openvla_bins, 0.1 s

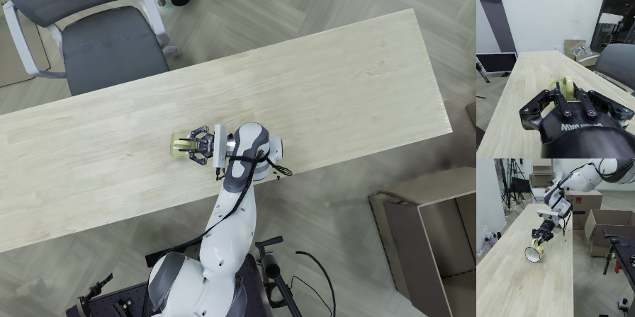R -193 -47 1000, -97 -4 23, 5 -100 5, 30. Camera 1097, 0 -4 -100

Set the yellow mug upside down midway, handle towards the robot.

128 128 128 128 128 128 90
